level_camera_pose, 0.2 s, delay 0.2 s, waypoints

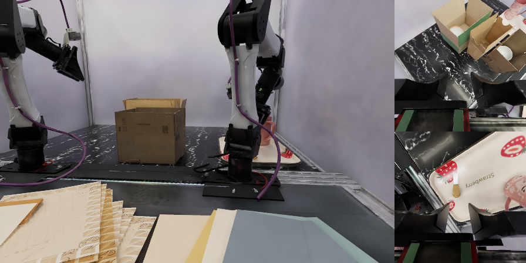R 195 145 737, -39 91 14, 50 8 86, 51. L -464 -35 884, 64 48 59, 68 -1 -73, 61. Camera 250, 0 20 98, 100 0 0
R549536434461591514550508586051 L384491471564548559568499427061

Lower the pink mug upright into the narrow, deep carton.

R557525451475587542580494560043 L384491471565549558567499426061
